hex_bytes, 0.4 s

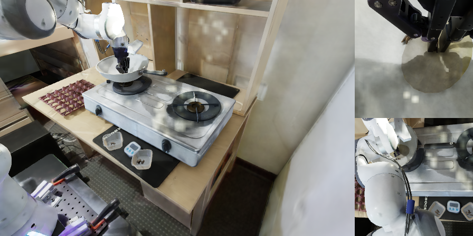R -289 473 908, 0 100 -1, 17 1 99, 12. Camera 624, 0 65 76, 100 1 0

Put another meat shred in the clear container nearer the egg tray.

8017FF800800800800DF1
